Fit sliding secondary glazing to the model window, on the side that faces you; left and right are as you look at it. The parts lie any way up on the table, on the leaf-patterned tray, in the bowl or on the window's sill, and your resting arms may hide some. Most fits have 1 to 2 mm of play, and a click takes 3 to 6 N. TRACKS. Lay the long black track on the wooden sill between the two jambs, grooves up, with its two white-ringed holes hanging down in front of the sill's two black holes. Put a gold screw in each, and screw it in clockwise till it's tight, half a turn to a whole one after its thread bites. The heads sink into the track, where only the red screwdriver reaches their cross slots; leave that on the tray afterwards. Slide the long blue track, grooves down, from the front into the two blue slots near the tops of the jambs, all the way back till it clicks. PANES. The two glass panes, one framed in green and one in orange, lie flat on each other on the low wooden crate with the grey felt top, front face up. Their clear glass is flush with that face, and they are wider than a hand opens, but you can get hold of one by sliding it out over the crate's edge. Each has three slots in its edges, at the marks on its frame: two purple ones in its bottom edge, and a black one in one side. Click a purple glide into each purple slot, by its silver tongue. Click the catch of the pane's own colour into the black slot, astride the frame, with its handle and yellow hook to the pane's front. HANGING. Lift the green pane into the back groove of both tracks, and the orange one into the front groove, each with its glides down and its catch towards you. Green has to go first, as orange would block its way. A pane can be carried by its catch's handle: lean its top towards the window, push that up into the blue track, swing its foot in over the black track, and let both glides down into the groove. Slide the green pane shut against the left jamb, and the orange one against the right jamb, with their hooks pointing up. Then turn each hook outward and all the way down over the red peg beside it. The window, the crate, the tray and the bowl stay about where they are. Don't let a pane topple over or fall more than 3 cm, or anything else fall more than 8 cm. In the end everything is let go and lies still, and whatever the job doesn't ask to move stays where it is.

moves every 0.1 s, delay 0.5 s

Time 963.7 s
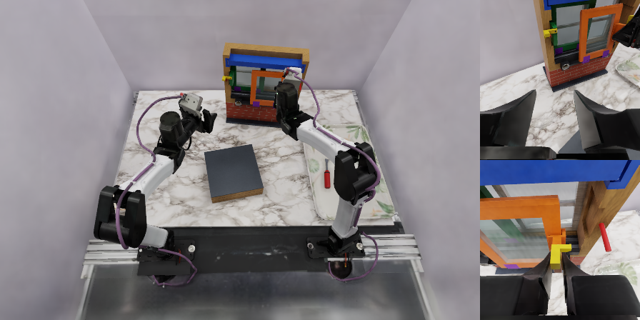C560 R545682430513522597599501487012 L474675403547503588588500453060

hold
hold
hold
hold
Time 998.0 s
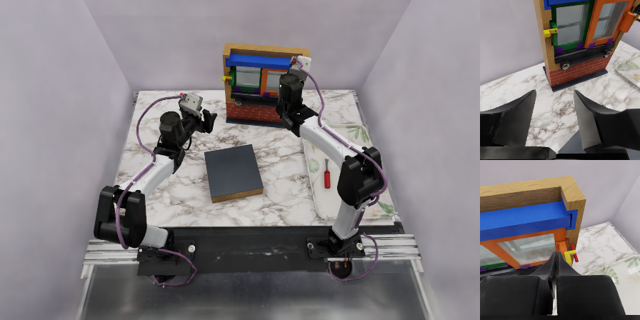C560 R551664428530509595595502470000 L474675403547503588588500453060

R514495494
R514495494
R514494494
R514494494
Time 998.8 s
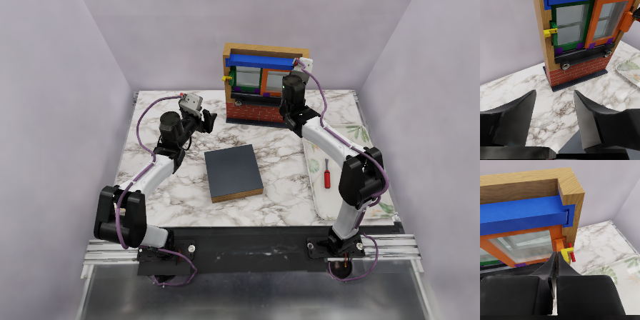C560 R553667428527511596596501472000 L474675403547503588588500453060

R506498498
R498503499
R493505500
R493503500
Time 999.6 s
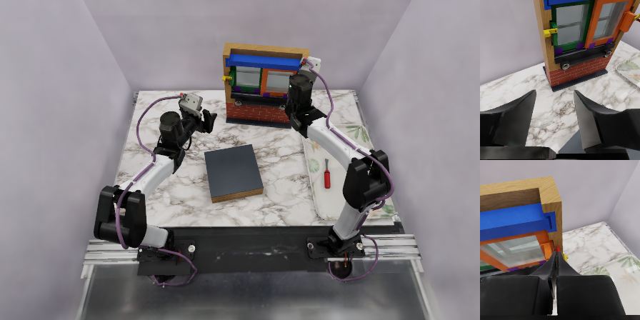C560 R559664427531510595595502469000 L474675403547503588588500453060

R496502501
R496502501
R497502501
R499502502
R500502502
R500502502
R499502502
R500502502
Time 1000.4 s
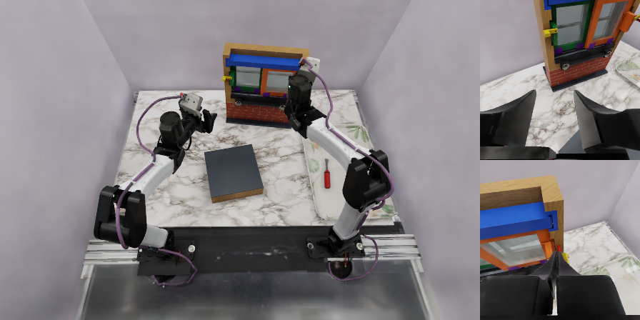C560 R558664427530510595595501469000 L474675403547503588588500453060

R500502502
R499502502
R499502501
R500500501
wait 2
R502500500
R504501500
R505503499
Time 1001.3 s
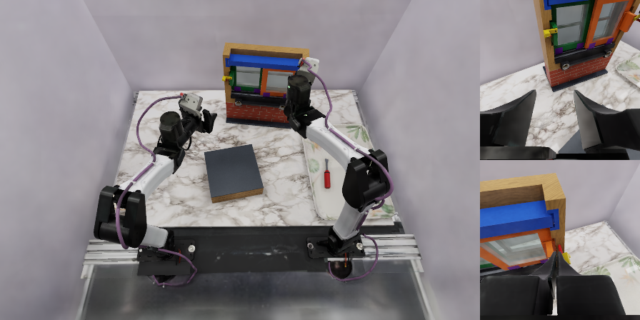C560 R558665427530510595595501470000 L474675403547503588588500453060

R505504499
R505506498
R505505498
R506506498
R505506497
R505506497
R505507497
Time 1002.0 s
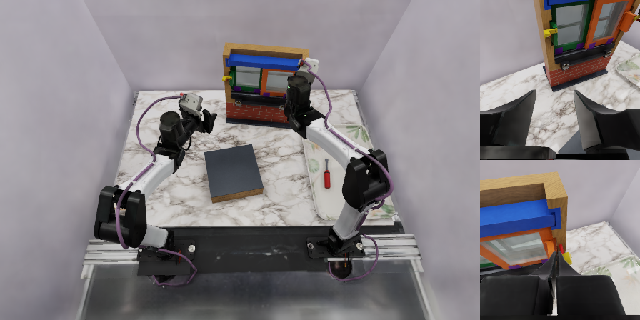C560 R557666427529510595596501471000 L474675403547503588588500453060

R505508497
R506510496
R506510496497500498500
R506509496497500498500
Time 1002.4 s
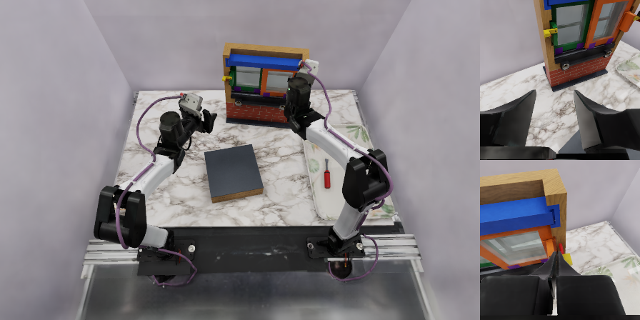C560 R557667427529509595596502471000 L474675403547503588588500453060

R506509496496500498500
R506509496496501498500
R506510496496501498500
R506510496496501498500
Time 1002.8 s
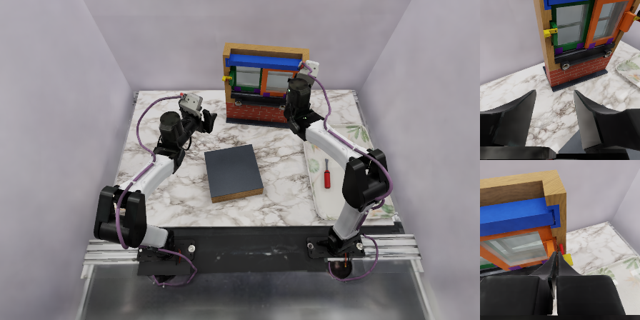C560 R557667428529508595596504471000 L474675403547503588588500453060

R506509496496501498500
R506509496496501498500
R505509496496501498500
R505509496496501498500
R504509497496501498500
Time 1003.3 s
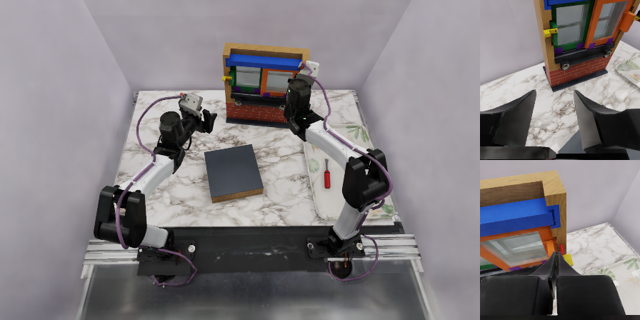C560 R557667428529507596596504471000 L474675403547503588588500453060

R503509498496501498500
R502509499496501498500
R502508499497501498500
R502507499497501498500
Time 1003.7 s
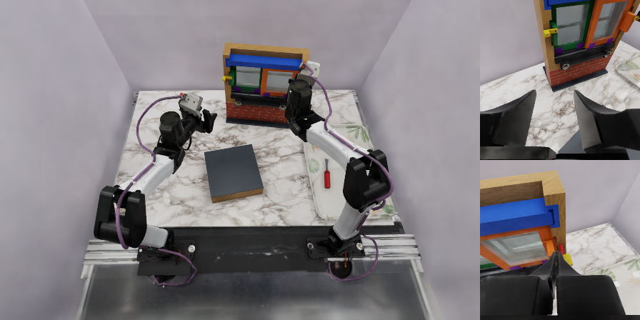C560 R558667427528507596596504472000 L474675403547503588588500453060

R501503499497501498500
R499499498497500498500
R499495498497500498500
R499492498497500498500
R498488498
R496477501503500501500
R496477502504500502500
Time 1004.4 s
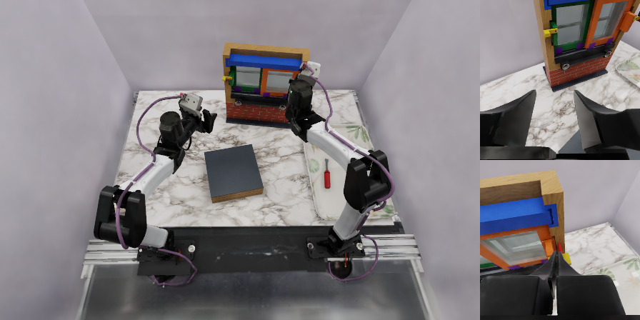C560 R558667427528507596596504472000 L474675403547503588588500453060

R496476502506500503500
R494475489507500503500
R491472476509501504500
R489471465510501505540
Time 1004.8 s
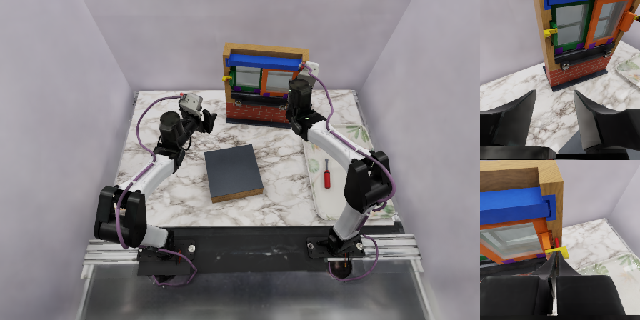C560 R559669426528513595596498472000 L474675403547503588588500453060

R489465463512502506540
R485459469515500508540
R486461476516500509523
R487467482515501509518
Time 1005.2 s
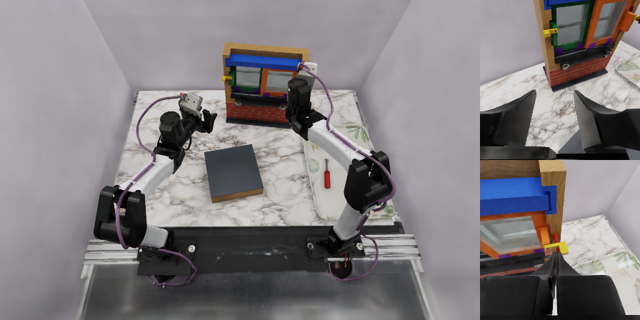C560 R559672424528518594596494472000 L474675403547503588588500453060

R487468487515501510510
R486465491516501511500
R487463493516500512500
R487461495517500512500
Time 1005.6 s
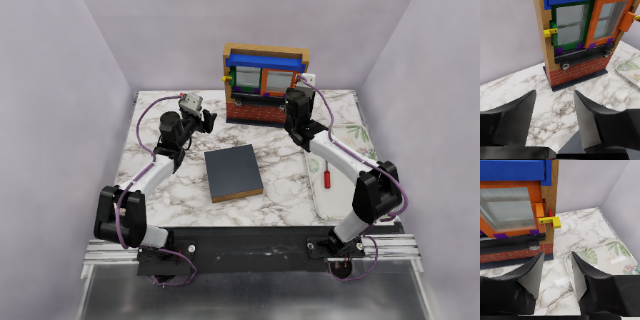C560 R558674412530520593595489472046 L474675403547503588588500453060

R487460495517500512500
R486462495517500512500
R486462496516500512500
R488462499516500513500
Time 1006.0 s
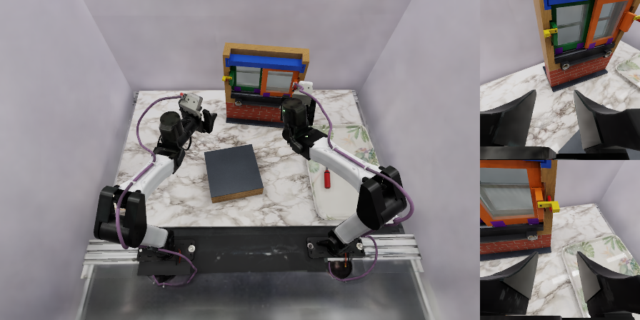C560 R557676406531521593595486472060 L474675403547503588588500453060

R489461502516500513500
R489461503516499513500
R489462503516499512500
R489462503516499512500
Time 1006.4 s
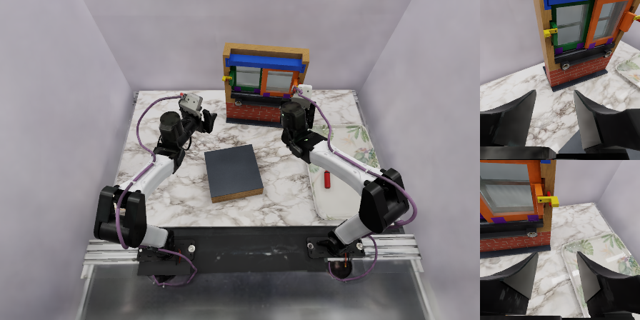C560 R556677404531520593595486471060 L474675403547503588588500453060

R490464503515499512500
R492470504512500510500
R495478505509500508500
R496485505507500505500
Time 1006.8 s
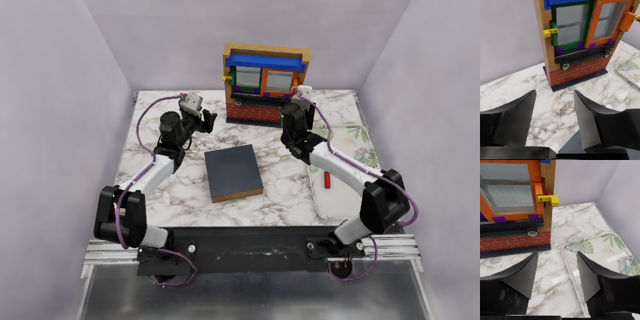C560 R556676403531519593595486471060 L474675403547503588588500453060

R496488504505500503500
R497492503503500502500
R498496502
hold
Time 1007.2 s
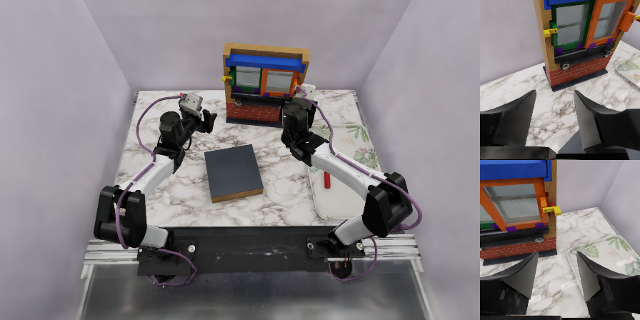C560 R554670403530514594595495471060 L474675403547503588588500453060

R500505501
R500506501
R500506501
R500506501
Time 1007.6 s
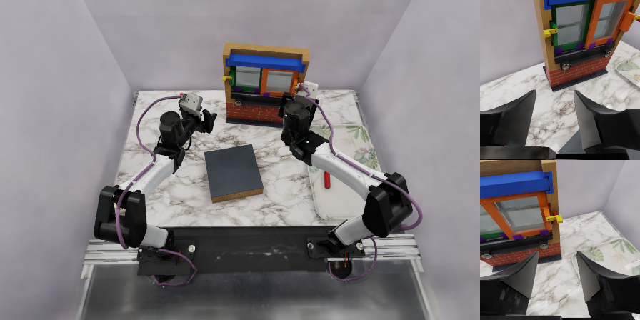C560 R553666404530510595595502470060 L474675403547503588588500453060

R500506500
R500505500
R500505500
R500505500
R500505500
R500505500
R500504500
R500502500
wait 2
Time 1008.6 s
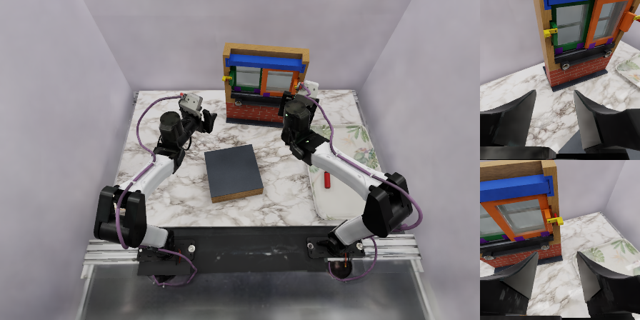C560 R553666404530509595595502470060 L474675403547503588588500453060

hold
hold
hold
hold
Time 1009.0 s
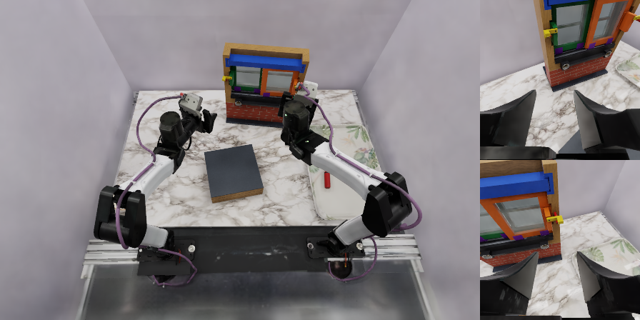C560 R553666404530510595595501470060 L474675403547503588588500453060

hold
hold
hold
hold
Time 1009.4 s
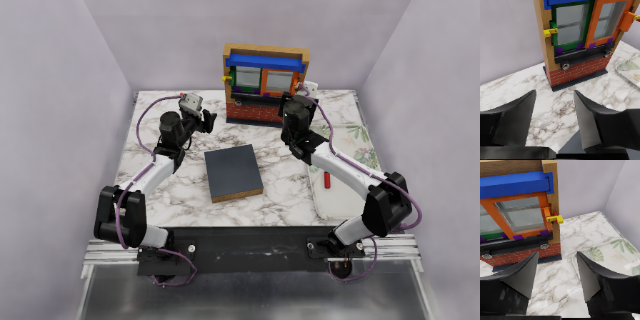C560 R553666404530510595595501470060 L474675403547503588588500453060

hold
hold
hold
hold
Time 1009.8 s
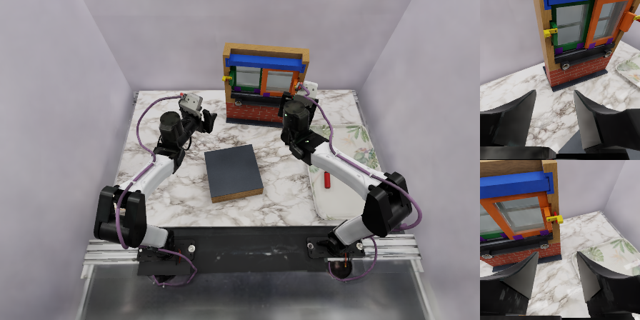C560 R553666404530510595595501470060 L474675403547503588588500453060

done
